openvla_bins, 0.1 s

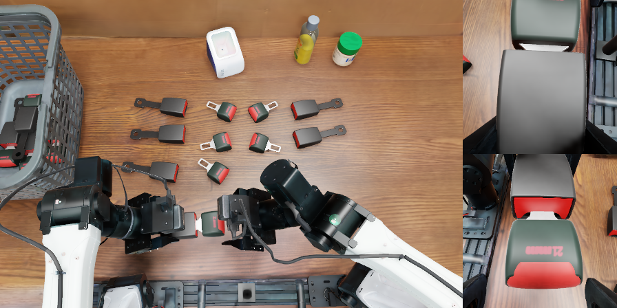R -7 144 681, -77 27 57, -6 -93 37, 68. L -121 150 680, 63 24 74, 12 91 -40, 49. Camera 888, 1 -35 -94

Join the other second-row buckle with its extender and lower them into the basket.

127 123 134 129 129 134 177 120 122 130 132 123 122 77
